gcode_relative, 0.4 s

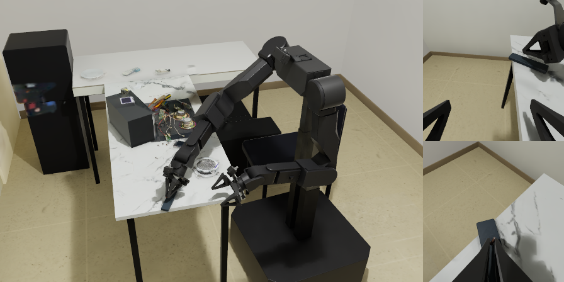R 630 130 45, 59 46 -67, 63 -77 2, 6. L 449 233 75, 94 0 -35, 1 -100 2, 99. Camera 905 1429 1213, -28 -78 -56, -94 34 0

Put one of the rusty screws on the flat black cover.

T1 G91 G1 X0.6 Y-2.2 Z-10.7 A0.0 B0.1 C0.0 S0.0
